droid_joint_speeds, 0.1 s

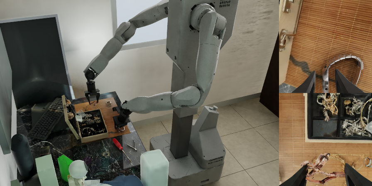R joints -55 -30 88 51 -15 -11 51, 655 -159 78, 1 33 -94, 100 -1 0, 54. L joints 29 34 -65 -76 -1 31 31, 552 104 32, 26 -29 -92, -95 -22 -20, 29. Torso joints -123. Base. Camera 901 1522 1304, -28 -78 -56, -94 34 0

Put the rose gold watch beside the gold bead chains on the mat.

[0.00, 0.01, 0.00, 0.00, 0.00, 0.00, 0.00, 0.86, 0.00, 0.00, 0.00, 0.00, 0.00, 0.00, 0.00, 0.67, 0.000, 0.000, 0.000, 0.00]
